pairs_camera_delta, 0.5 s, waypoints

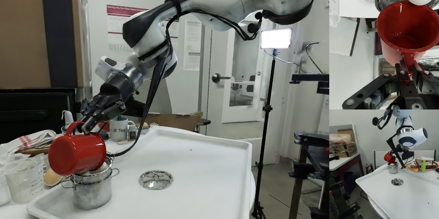R -180 39 444, -35 65 -68, 92 8 -39, 13. Camera 323, 1 -98 -20

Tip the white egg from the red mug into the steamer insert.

position x=-4 y=-39 z=-27 rotation rx=+13.5 ry=+1.4 rz=-6.0 grip=-13
